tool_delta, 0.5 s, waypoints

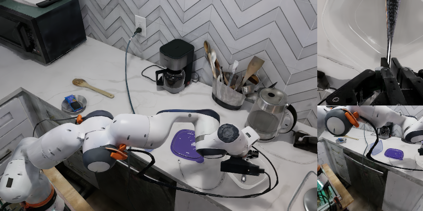R 381 997 682, 43 85 30, -88 32 35, 7. Camera 1055, 0 70 71, 100 0 0

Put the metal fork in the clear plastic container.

R501502500499500500515
